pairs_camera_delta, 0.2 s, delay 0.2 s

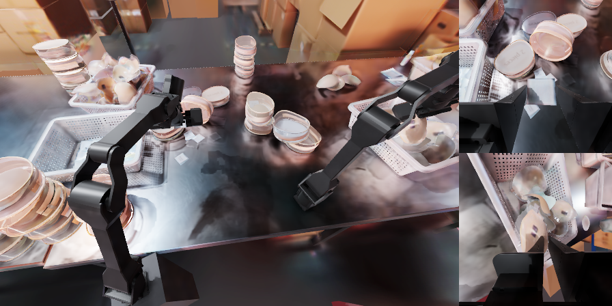R 674 -128 637, 47 34 82, 88 -25 -40, 5. L -196 -120 716, -9 -1 100, 99 -10 9, 44. Camera 667, 0 -61 -79

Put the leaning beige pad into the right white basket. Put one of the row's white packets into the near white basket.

R: position x=+44 y=+30 z=+61 rotation rx=-9.3 ry=-2.6 rz=-5.3 grip=-5 | L: position x=-122 y=+1 z=-6 rotation rx=+2.1 ry=-3.6 rz=-3.4 grip=-5
